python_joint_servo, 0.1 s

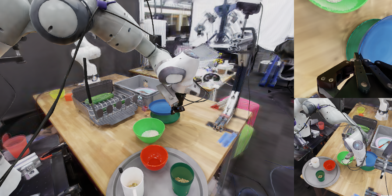R joints -9 54 3 -77 22 130 -13, 738 -25 80, 5 32 -95, 16 93 32, 3. Camera 238 -521 502, 50 75 -43, 81 -58 -5
arm.servo_j([-0.160, 0.939, 0.053, -1.343, 0.386, 2.267, -0.234])
arm.gripper.move(0.003)

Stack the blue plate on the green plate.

arm.servo_j([-0.171, 0.969, 0.059, -1.320, 0.389, 2.271, -0.244])
arm.gripper.move(0.000)
